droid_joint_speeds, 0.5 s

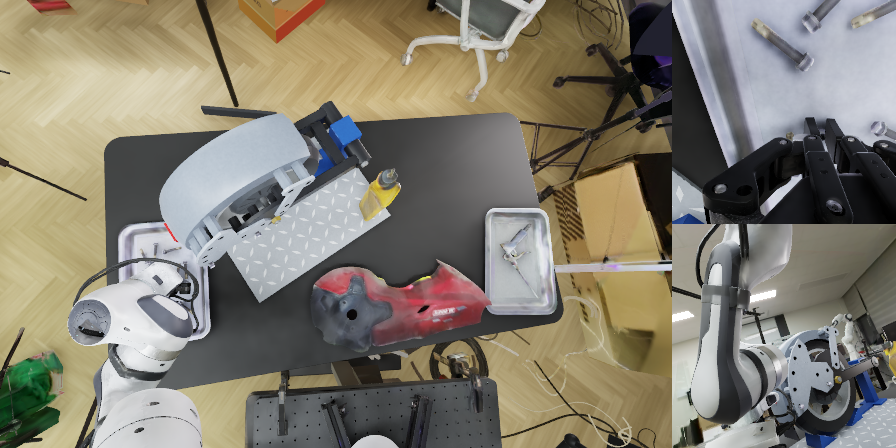R joints 52 49 -9 -103 -3 157 57, 495 442 18, 17 -5 -99, 16 99 -2, 12. Camera 461 135 904, 15 -15 -98, -13 -98 13

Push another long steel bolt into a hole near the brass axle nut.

[0.03, -0.22, -0.02, -0.15, -0.04, -0.05, -0.04, 1.00]
